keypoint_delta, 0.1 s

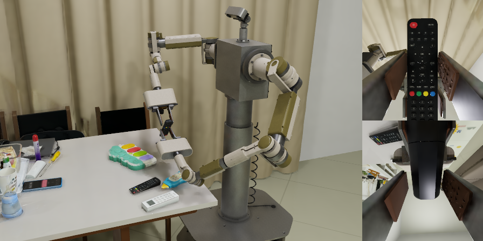R -69 609 1653, 26 69 -68, 94 -2 34, 45. L -73 670 1675, -33 -31 89, -94 1 -34, 40. Camera 871, 0 34 94, 100 0 0

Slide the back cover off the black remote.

R500500500507500502494500498 L500500500537500514463501487
